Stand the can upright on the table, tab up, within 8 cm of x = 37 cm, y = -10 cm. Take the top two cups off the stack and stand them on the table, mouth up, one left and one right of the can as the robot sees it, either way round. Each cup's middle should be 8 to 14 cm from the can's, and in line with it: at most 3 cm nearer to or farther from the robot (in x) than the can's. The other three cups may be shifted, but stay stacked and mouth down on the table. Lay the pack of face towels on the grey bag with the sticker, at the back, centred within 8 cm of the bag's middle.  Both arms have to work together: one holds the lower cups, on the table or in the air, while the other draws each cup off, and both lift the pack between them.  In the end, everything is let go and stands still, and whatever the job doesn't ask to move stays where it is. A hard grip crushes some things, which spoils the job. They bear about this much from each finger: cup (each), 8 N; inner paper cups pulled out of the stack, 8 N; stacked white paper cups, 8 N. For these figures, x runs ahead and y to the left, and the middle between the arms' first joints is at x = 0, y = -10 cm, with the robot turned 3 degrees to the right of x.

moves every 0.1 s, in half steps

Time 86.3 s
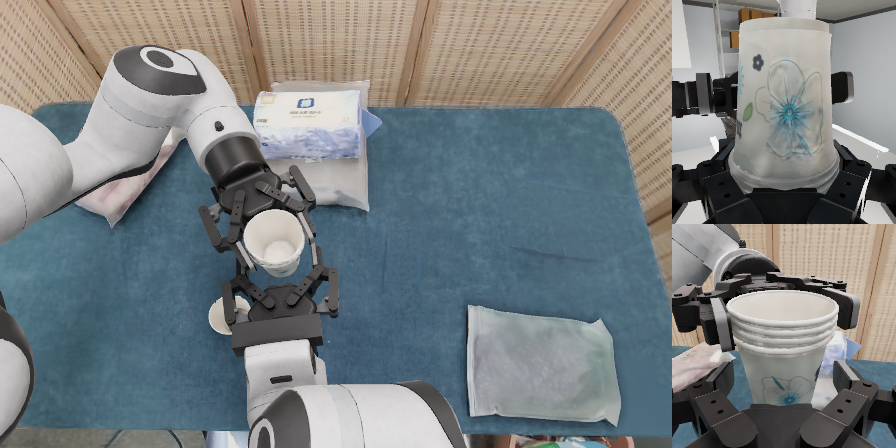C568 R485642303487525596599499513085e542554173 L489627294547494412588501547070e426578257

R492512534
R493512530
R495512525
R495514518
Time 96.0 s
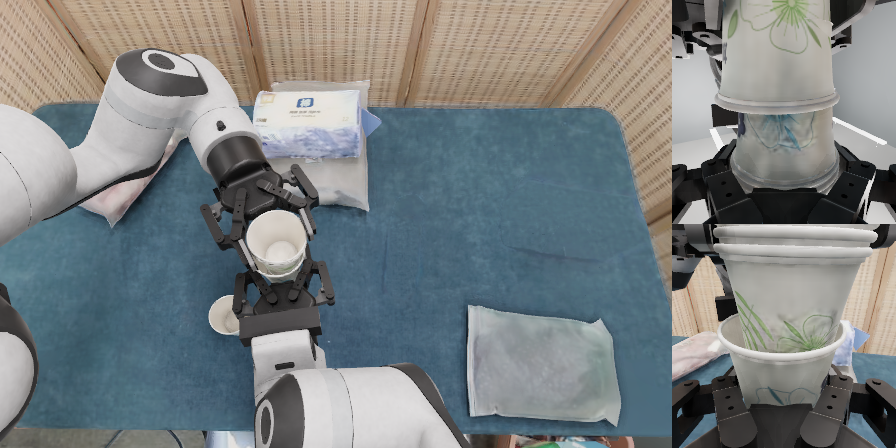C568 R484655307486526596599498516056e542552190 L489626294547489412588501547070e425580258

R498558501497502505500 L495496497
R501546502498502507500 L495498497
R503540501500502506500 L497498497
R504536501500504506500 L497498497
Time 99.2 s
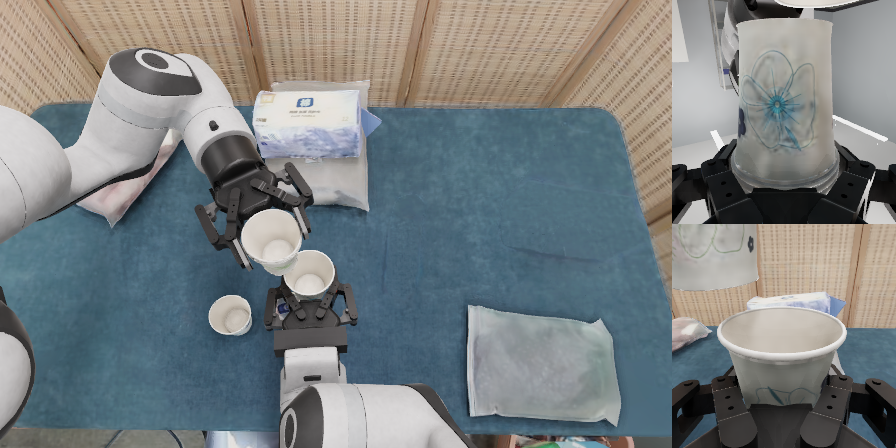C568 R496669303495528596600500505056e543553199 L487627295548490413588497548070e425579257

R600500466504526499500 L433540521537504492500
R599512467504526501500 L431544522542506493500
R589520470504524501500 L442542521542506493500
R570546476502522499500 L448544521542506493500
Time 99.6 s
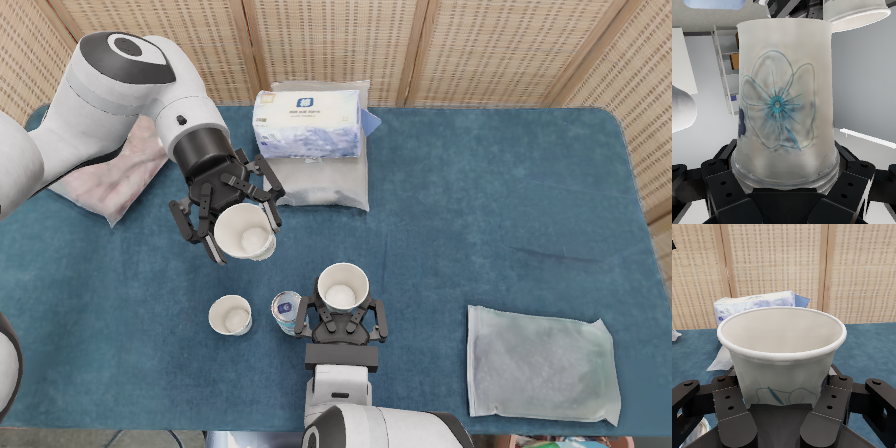C568 R509671299505525597600500495056e542552196 L477631298548503412587485547070e422579257

R551568482502520499500 L452546521544506492500
R533584485498518501500 L456544520542506495500
R520610490492518501500 L456544520544506494500
R512628492490518501500 L457544522544506494500
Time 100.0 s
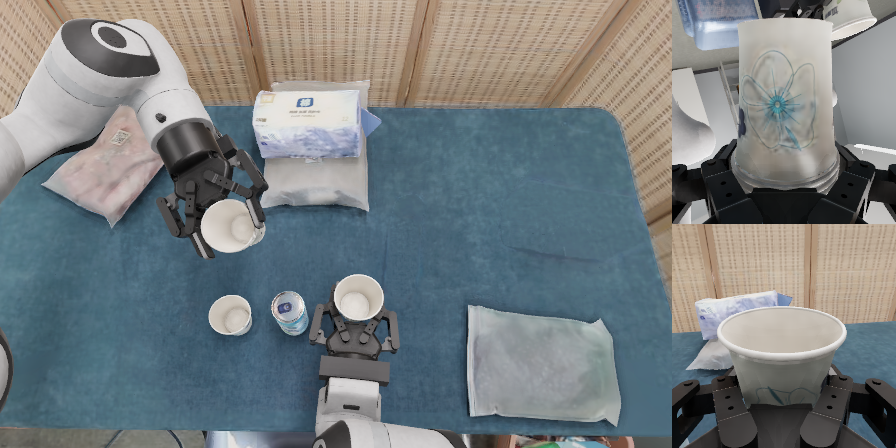C568 R514678297510521597599500489056e543555209 L472636301548516414586472542070e421578256

R505628496488518502500 L458544520542506495500
R499632503488516502500 L460544521542506495500
R495634506490514501500 L460546521544506494500
R495626506492512501500 L464544518542508495500
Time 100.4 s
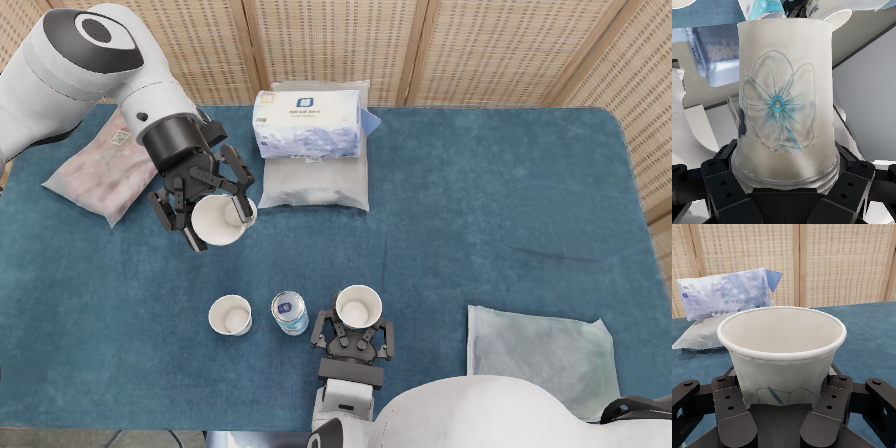C568 R515692297516522596599501484056e545564233 L467641305549530418585461536070e420576254

R495612504491510499500e474600622 L461548517546508494500
R497598503493508498500e471586593 L459554517550508492500
R497576505495506497500 L459558517556508491500
R497558505 L457558516558508490500
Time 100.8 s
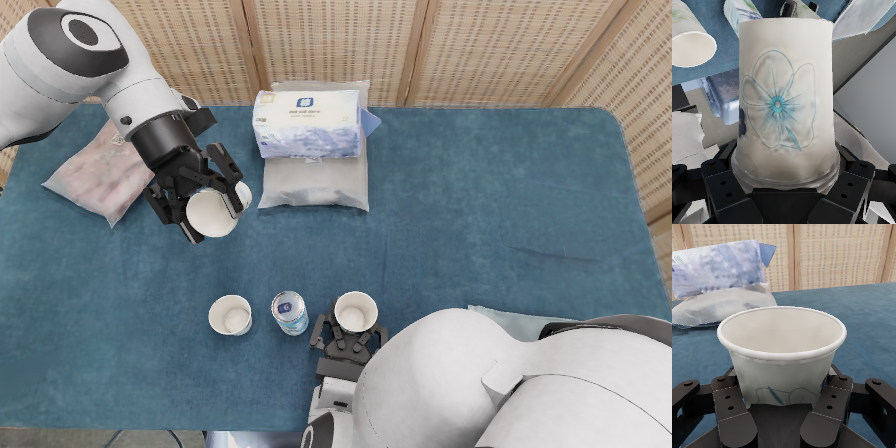C568 R515704297518525595598502481056e543575247 L463647310551545426582448525070e420573251

R499540504 L459558515558508492500
R499528504 L458556513558508492500
R501522504499502496529 L460556513557510494500
R501518504499500496529 L462558512557510494500
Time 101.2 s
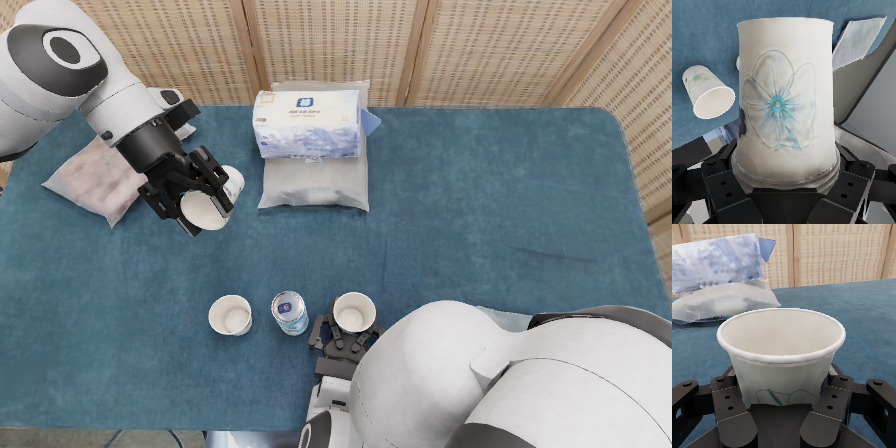C568 R515706297519525595598502480064e542578249 L459654315555559441578438509070e420568245

R503518501499500496527 L464558512557510494500
R503520501499502496515 L466556513556510493500
R498518488 L468554512556510493500
R495514477 L471550515558508490500
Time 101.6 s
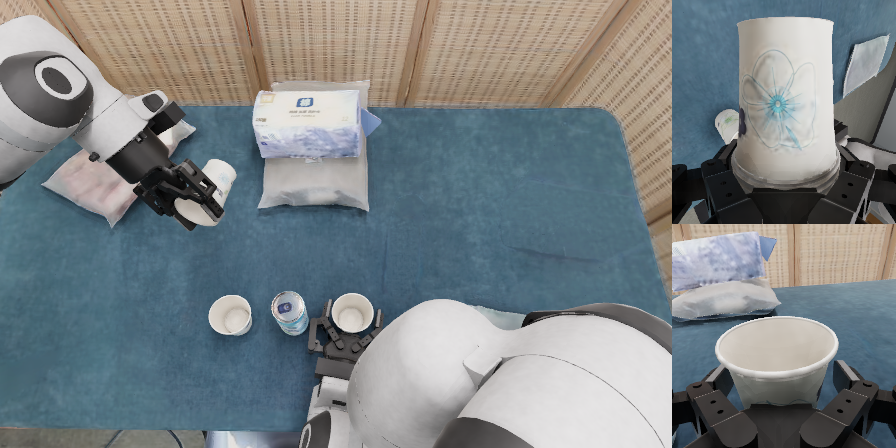C568 R515707297518525595598501481085e541578249 L455662319556570455575435492070e420564239

R491506459 L476548516557506488500
R493496444 L476546516557506488500
R493480431 L476546516555506489500
R494466420 L478546517555508489500
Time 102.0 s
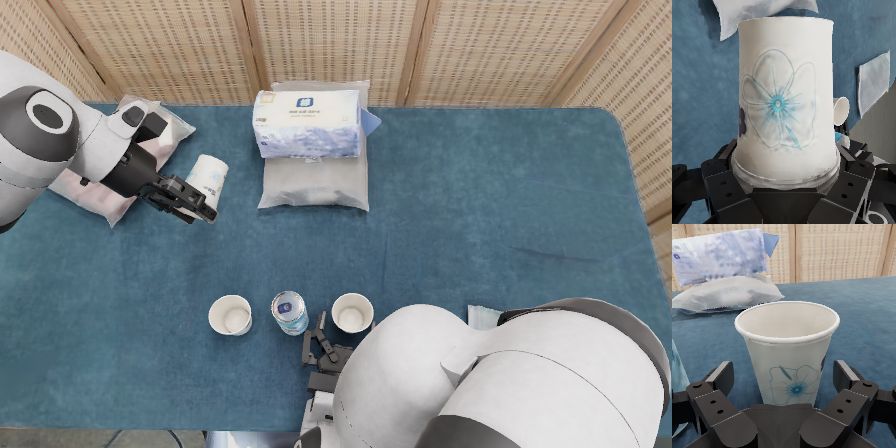C568 R512708290519525595598501481085e538580250 L451670324562575478569434470070e421561234

R497442425e483440434 L478546517555508489500
R502420434e494412403 L481544519556508491500
R509422457 L487532511541506495500
R514402472 L488530508539506496500
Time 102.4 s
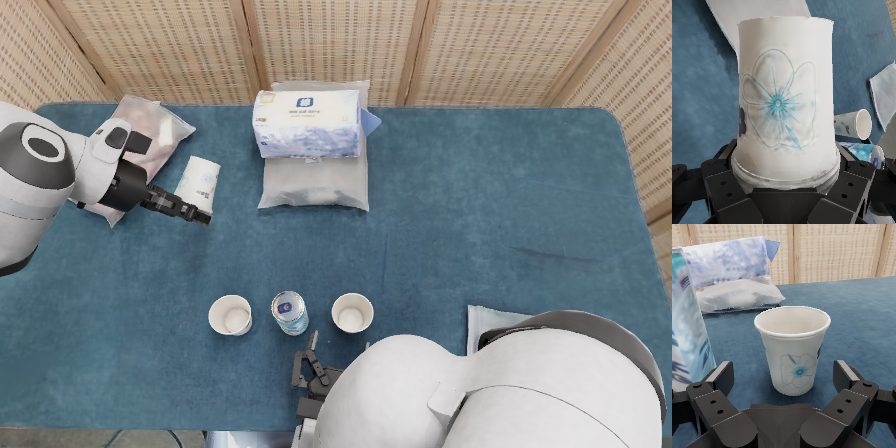C568 R509703281519526594598501479085e536575244 L447676327567574495565439455070e420561233

R519392479 L490528514541506495500
R522402484 L494522513537506497500
R526422490502498493500 L492530513541506495500
R532448494501498491500 L493536517546508494500
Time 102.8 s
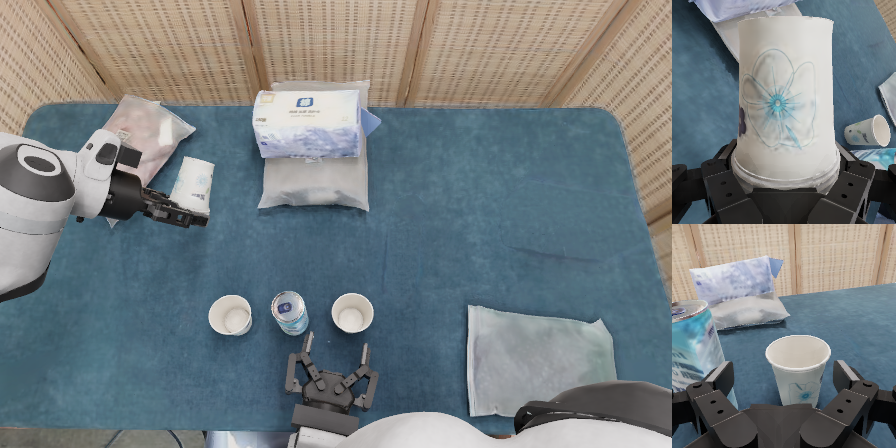C568 R507692280518526595598504480085e538564231 L445679330570571509562446444070e419561233

R534470494499500490500 L495544523552508492500
R533484492497502490500 L495552525553508489500
R529490491497502490500 L500558527553508489500
R527490492497502490500 L504560532553508489500
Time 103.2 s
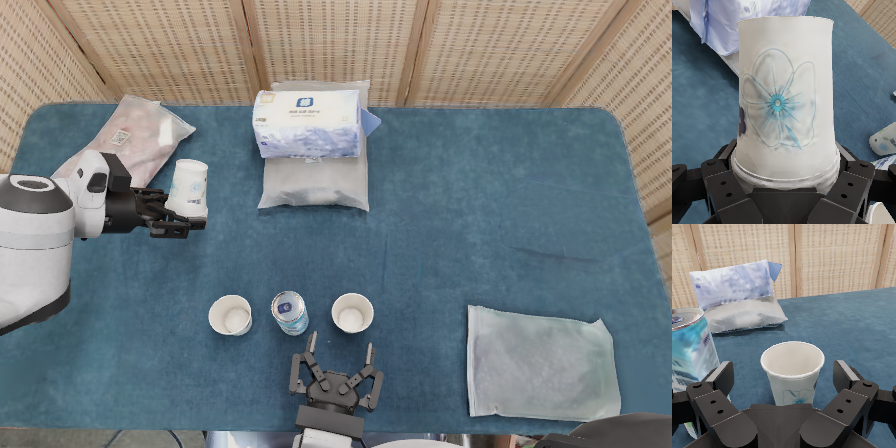C568 R509691279518526595598503480085e539562227 L444684333574562526559459430070e415563235

R521488493499502492500 L511560534553508489500
R514486498 L515560535553508489500
R506486500 L522558537555508489500
R501492502 L527556540555508489500
